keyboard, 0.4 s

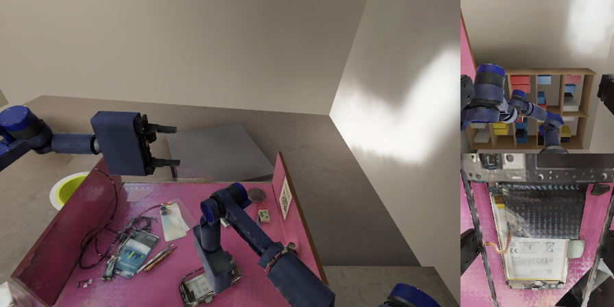R -30 661 301, 0 100 -1, 47 -1 -88, 75. L -121 285 407, 100 1 0, 1 -100 0, 82. Base. Camera 710, 2 59 81, 100 -3 0

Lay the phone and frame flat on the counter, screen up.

R> a9 f22 s1 q1 x11
